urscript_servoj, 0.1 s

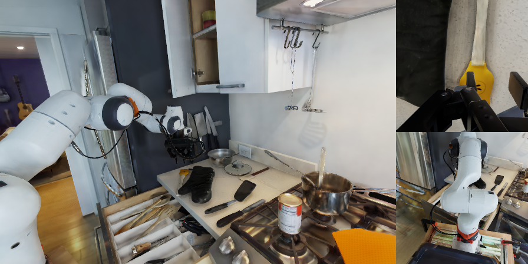R joints 10 51 6 -68 0 128 -23, 768 209 122, 11 10 -99, -58 82 2, 40. Camera -3 -570 566, 75 61 -24, 61 -79 -9
servoj([0.1823, 0.8987, 0.0977, -1.1883, 0.0006, 2.2355, -0.3930])
rq_move(137)

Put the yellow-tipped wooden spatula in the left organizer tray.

servoj([0.1924, 0.9492, 0.0891, -1.1140, -0.0142, 2.1944, -0.3914])
rq_move(139)
